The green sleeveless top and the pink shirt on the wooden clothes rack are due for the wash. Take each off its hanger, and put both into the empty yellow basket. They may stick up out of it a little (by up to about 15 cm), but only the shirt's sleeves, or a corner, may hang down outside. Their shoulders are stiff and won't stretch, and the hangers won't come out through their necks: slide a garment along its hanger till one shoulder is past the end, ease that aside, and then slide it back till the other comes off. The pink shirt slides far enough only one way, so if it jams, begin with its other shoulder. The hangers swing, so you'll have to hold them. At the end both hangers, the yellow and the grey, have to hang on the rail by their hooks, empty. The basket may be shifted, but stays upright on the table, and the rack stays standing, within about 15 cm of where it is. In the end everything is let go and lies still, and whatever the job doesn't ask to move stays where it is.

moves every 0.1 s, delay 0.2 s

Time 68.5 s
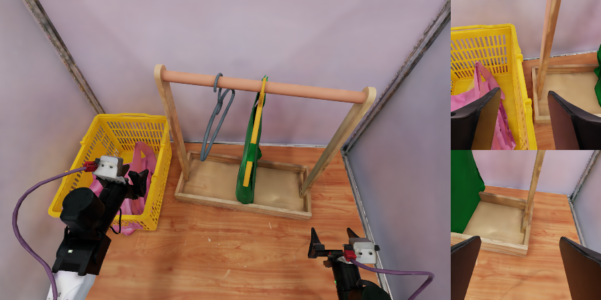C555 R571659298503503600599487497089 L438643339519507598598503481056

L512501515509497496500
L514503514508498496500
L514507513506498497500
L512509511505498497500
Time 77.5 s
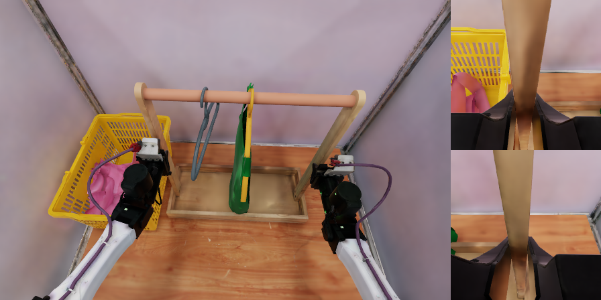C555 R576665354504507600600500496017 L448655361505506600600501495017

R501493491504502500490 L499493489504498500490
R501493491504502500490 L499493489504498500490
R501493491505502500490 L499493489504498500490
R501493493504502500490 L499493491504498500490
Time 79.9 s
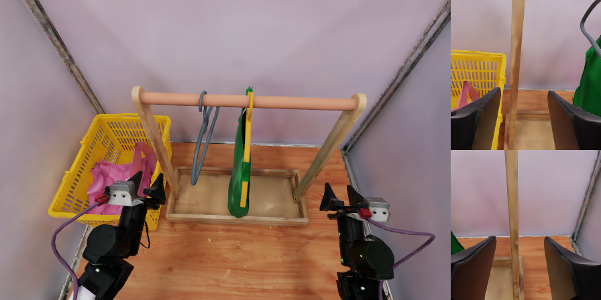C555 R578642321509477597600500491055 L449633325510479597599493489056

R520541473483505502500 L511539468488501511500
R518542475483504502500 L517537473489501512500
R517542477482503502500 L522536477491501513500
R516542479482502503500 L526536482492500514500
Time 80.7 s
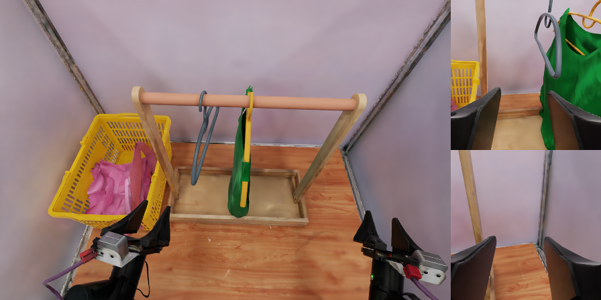C555 R594632295527466590596498471055 L461625301522467592596489473056

R496535502485492509500 L546520499502499513500
R491542513483490511500 L547518498504500512500
R493545515483491511500 L548515497505501511500
R497544513483494511500 L549512495506502510500
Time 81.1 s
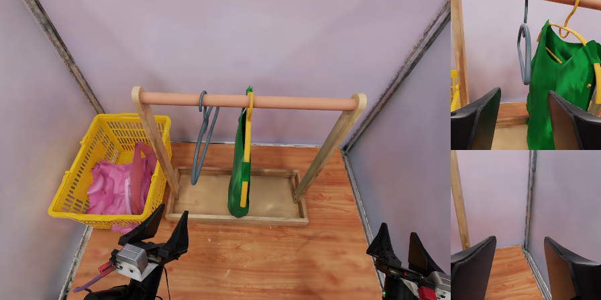C555 R595629289527463589595494469055 L473622298524460589595490470056

R499543513484495511500 L550509495506502510500
R500541512484496511500 L551505494507503510500
R502537510486498509500 L551498493508504508500
R504532508488499508500 L548494492509504507500
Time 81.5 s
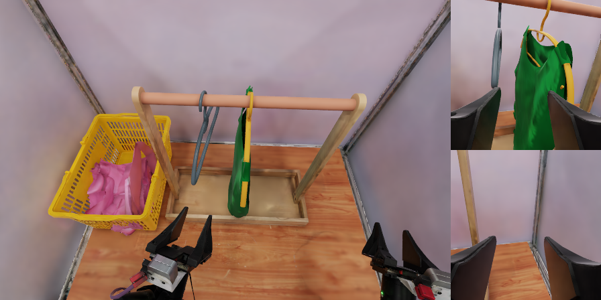C555 R593631291524468592596496474055 L487623296526454585594493467056

R503525504491500505500 L542499494507504509500
R502518502493501504500 L541503494506504511500
R501513501495501502500 L539505495506504512500
R501507501 L540506495505504512500
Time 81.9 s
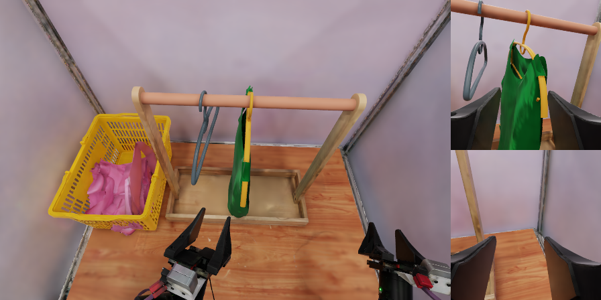C555 R594638293525477594597500475055 L495618293524446580593489464056

R501502500 L541510496505504514500
L540512497504504515500
R502498499 L537513498503504515500
R502498499 L536513498503504516500
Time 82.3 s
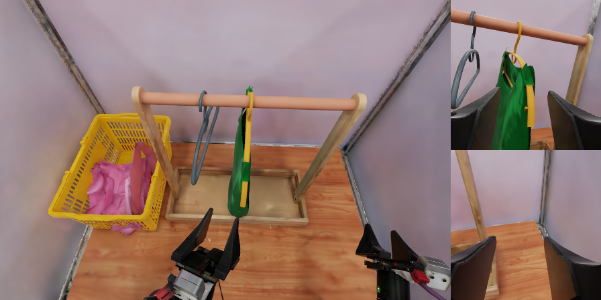C555 R594640293524481595597501475055 L500614292523441577592487462056

R502497499 L537514498502504516500
R501497499 L538515498502504517500
R500497499 L539517498502503517500
R500497499 L536519499501503518500
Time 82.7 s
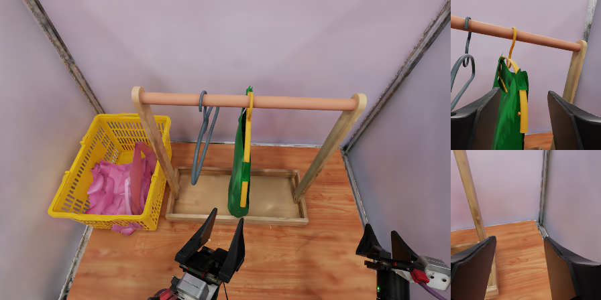C555 R594640293526481595597501474055 L502612291523438575591486461056

R499497500 L534519500501503518500
R499497500 L531519501501502518500
R499497500 L530519501500502518500
R500497500 L530519501500502517500
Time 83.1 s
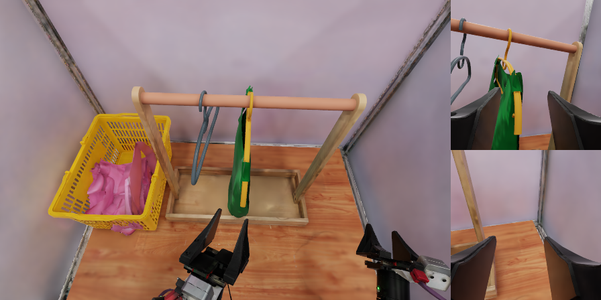C555 R594640293526481595597500474055 L503612290524437574591487460056

R500497499 L531520502500502518500
R500497500 L530520502499502518500
R499498500 L526519502499502517500
R499498500 L520516502498501514500
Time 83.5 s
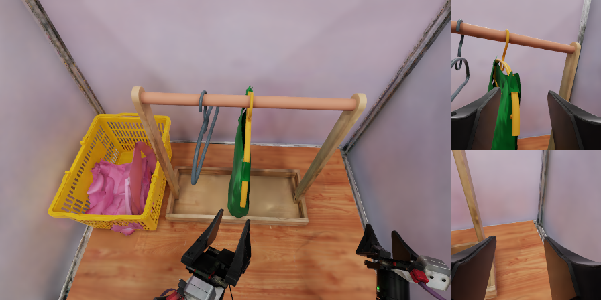C555 R594640293526481595597500474055 L505613290526437573591490459056

L515513502498501511500
L512512502498500509500
L509510502498500507500
L506507502499500505500
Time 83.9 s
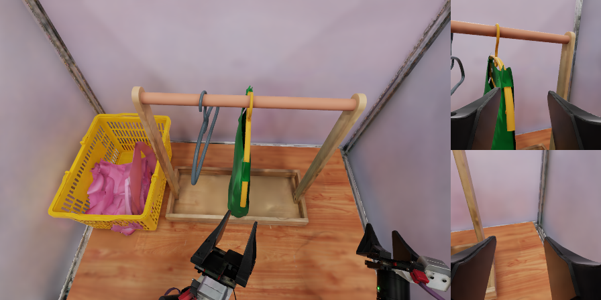C555 R594640293525480595597500474055 L509615290532439573591497458056

L504505501499500503500
L501503501
hold
hold
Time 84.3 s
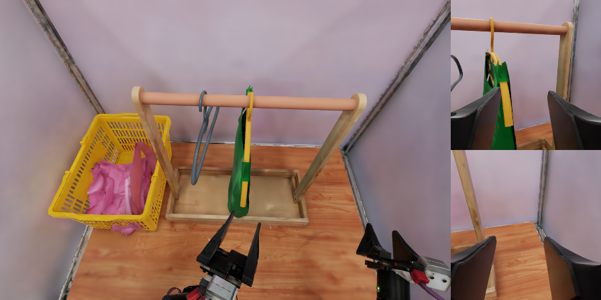C555 R594640293525480595597500474055 L511617290535442573591502458056

hold
L498500508497496500500
L497499515495491501500
L496499525491485502500
L494500533488481503500
L492503540486478504500
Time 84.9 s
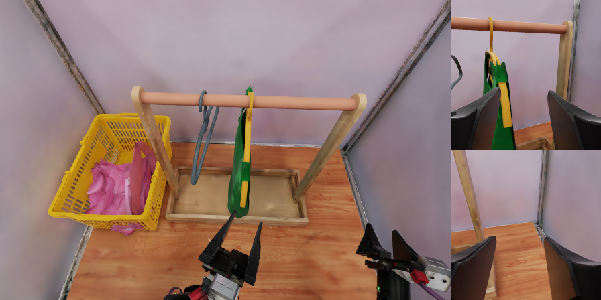C555 R594640293525480595597500474055 L512616293532444577593500462056

L489505544484476504500
L490506546485478504500
L491506545485482504500
L492507534489487504500
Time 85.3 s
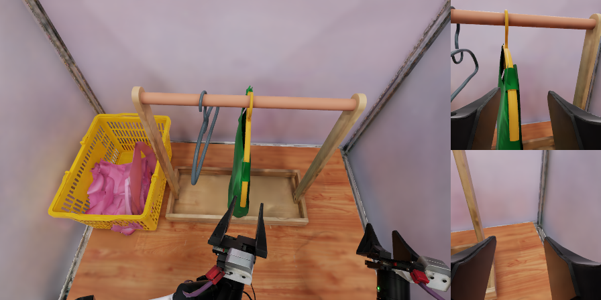C555 R594640293525480595597500474055 L512614304517453587598499480056

L494506530490492503500
L497505526492495501500
L499504526493497500500
L497504521494497499500
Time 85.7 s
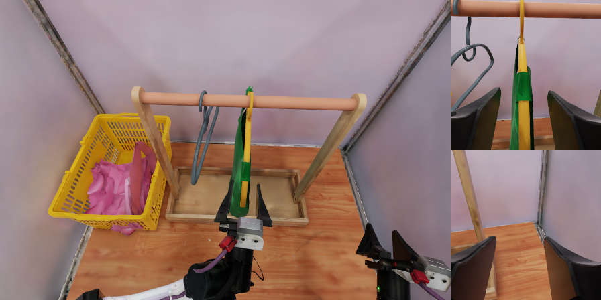C555 R594640293525480595597500474055 L511614313512460591599502488056

L498505517495498499500
L499504515496499499500
L498502515497498498500
L497501516497498498500
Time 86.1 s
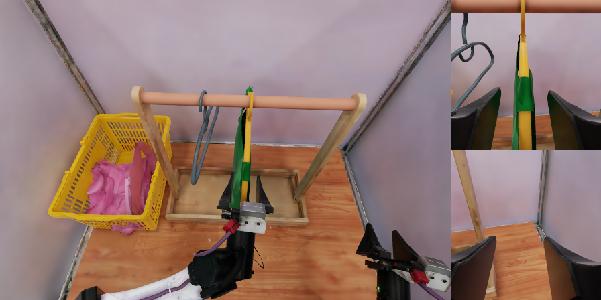C555 R594640293525480595597500474055 L512615316512463592599502489056

L497499515497499498500
L498498514498499498500
L497498513498499498500
L498498510499500498460
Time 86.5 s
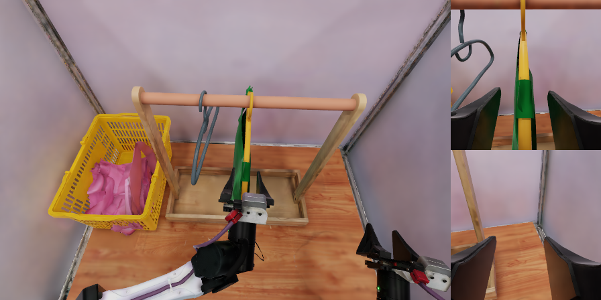C555 R594640293525480595597500474055 L512615320510466593599503490056

L499500507499500498460
L499499505500500498460
L498497504500500498477
L498498504500500498478
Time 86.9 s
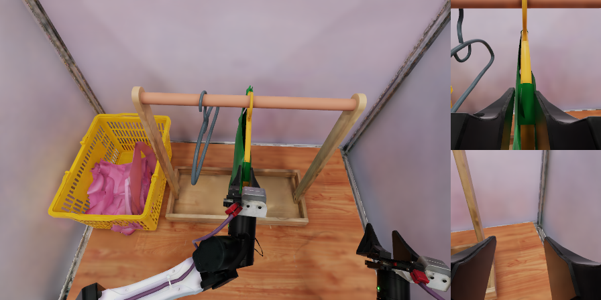C555 R594640293525480595597500474055 L512616321510467594599503490024

L498498504500500498478
L498498504
L498498503
L498498502
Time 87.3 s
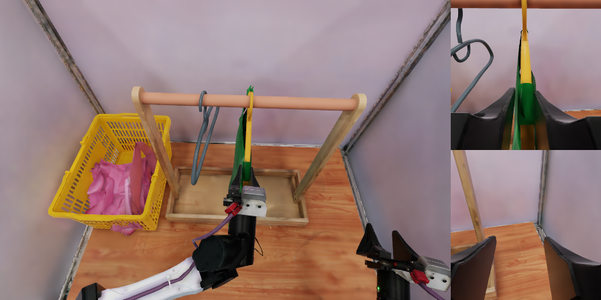C555 R594640293525480595597500474055 L512615322510467594599502490023

hold
hold
hold
L499498499
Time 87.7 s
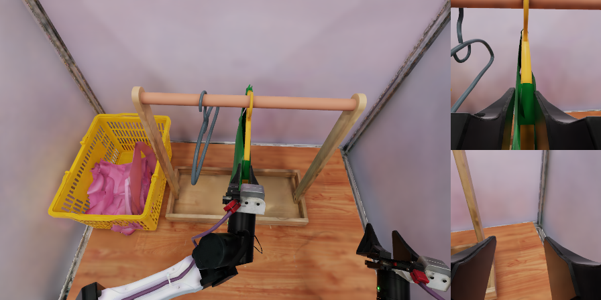C555 R594640293525480595597500474055 L511615323510467594599501490023

hold
hold
L499498499
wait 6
L494499501500505500490
L488498502501511500490
L480499503500518500490
L474499502500524499490
L482495507497523499490
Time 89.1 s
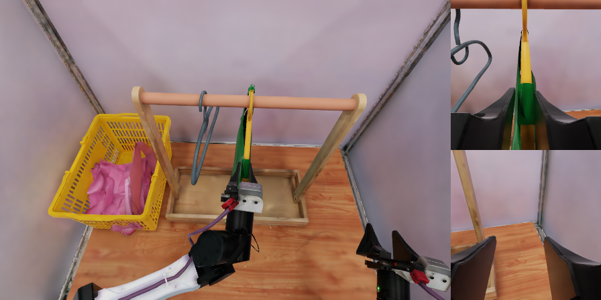C555 R594640293525480595597500474055 L507615325517467593598502482023

L496495513494522500490
L514500520490517503490
L523502524488512505490
L525502526487508505490
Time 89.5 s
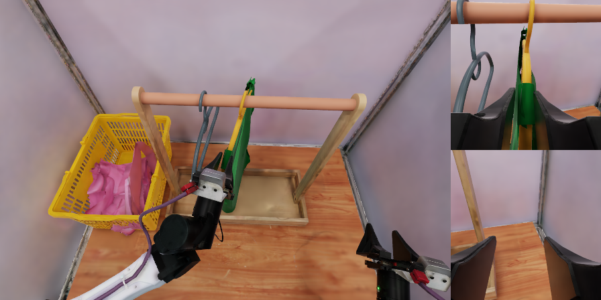C555 R594640293525480595597500474055 L501609330532469590594501467023

L524506529487505505490
L520508531486503505490
L517510532486501505490
L516511532487501505490
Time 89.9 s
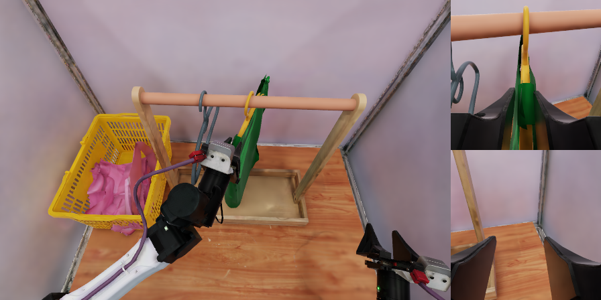C555 R594640293525480595597500474055 L508605338537479590593501462023

L515513531488500505490
L513515530491500504490
L511516527493499502490
L509516523495499501490
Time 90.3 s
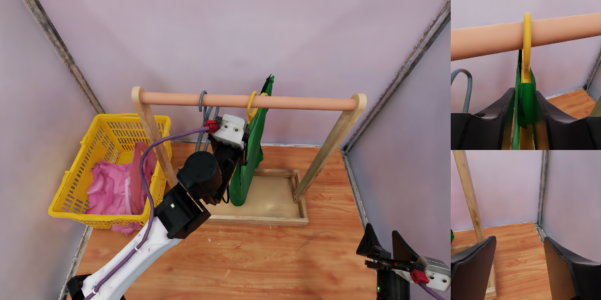C555 R594640293525480595597500474055 L512605347539488591592501461023

L506519516497499501490
L504520511
L502519507
L501514505
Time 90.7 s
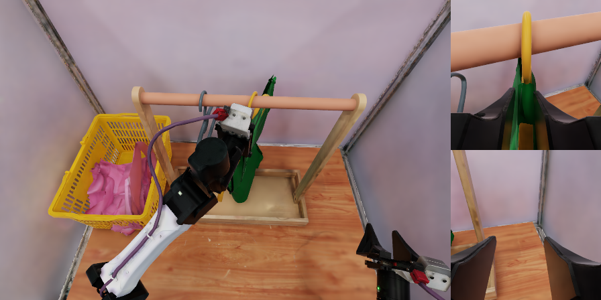C555 R594640293525480595597500474055 L514609351540491591592502460023

L498513502
L496515500
L496518499498498500490
L495520498497497501490
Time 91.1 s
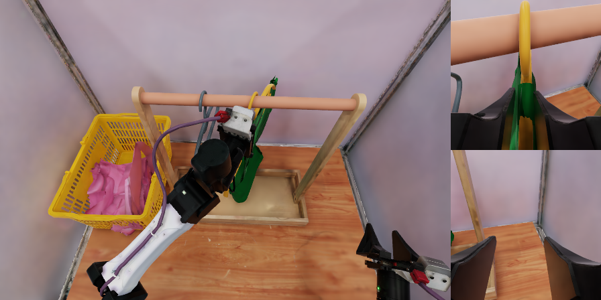C555 R594640293525480595597500474055 L515610352540489591592501460023

L497520500497497501490
L499520502497497502490
L499519503496497502490
L499519503496497502490
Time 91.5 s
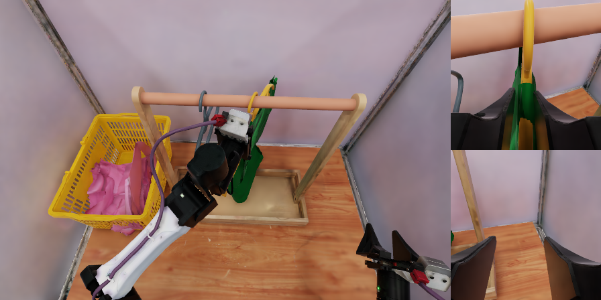C555 R594640293525480595597500474055 L514610351540487591592500460023

L498519503496497502490
L498519503496497502490
L498518503496497502490
L499518503495497503490
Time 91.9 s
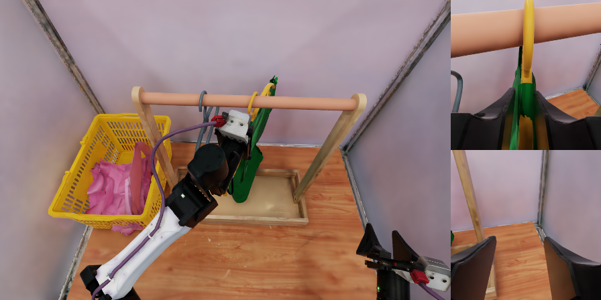C555 R594640293525480595597500474055 L514610351540486591592500460023

L500517503495498503490
L500517504496498504490
L501515503496499504490
L502513502497500504490
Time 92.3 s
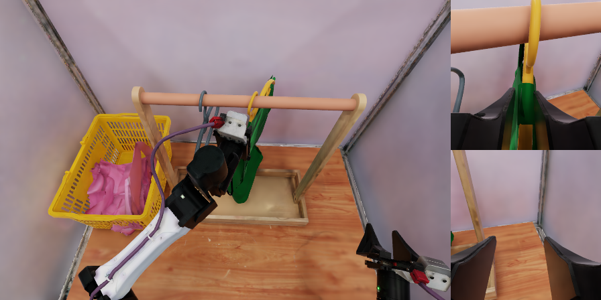C555 R594640293525480595597500474055 L513611351538487592592499462023

L502507501
L502503501
L502499501
L502495501
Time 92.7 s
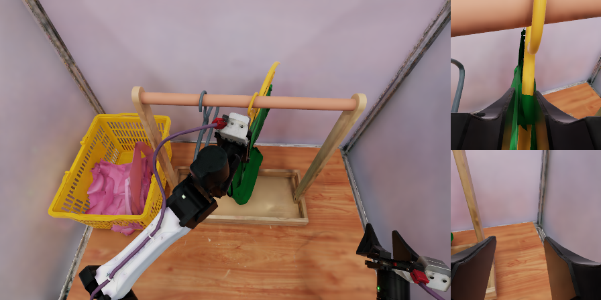C555 R594640293525480595597500474055 L513617352538494592593502462023

L501488501504500497490
L501485500505501496490
L500483499505500495490
L500483499505500495490
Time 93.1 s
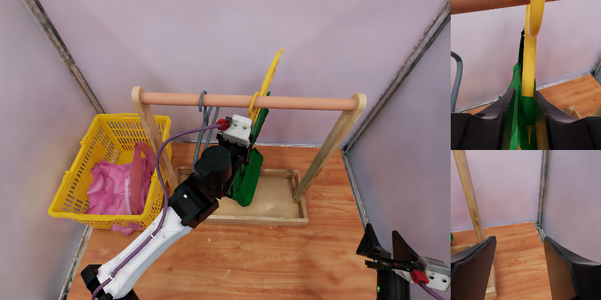C555 R594640293525480595597500474055 L513619352538496593593503462023

L500483499505501495490
L499484499505500496490
L499486499504500497490
L500490498502501498490
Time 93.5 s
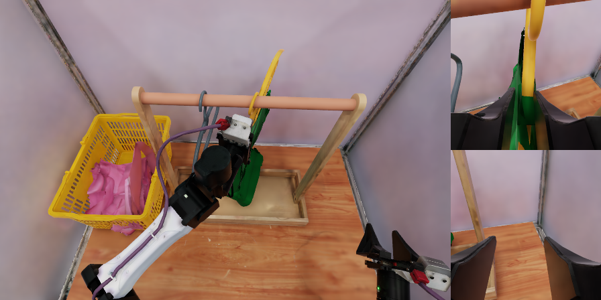C555 R594640293525480595597500474055 L513617352538494592593502463023

L499494499
L499496499
L499496498
L496500489
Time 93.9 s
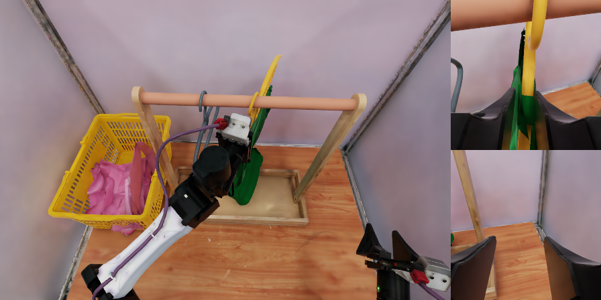C555 R594640293525480595597500474055 L513616352537491592593501463023

L492504480
L486510468
L482513457
L486507464
L485505465
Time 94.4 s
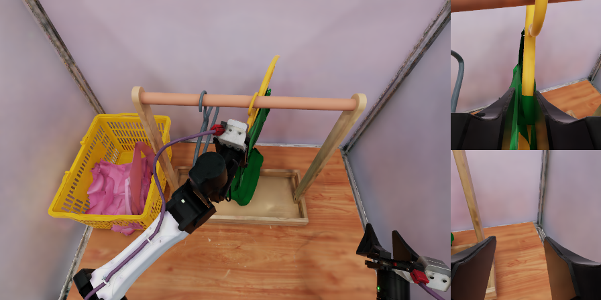C555 R594640293525480595597500474055 L511620347539492592592501461023

L483505465
L484510472
L483509468
L482506466502498499490
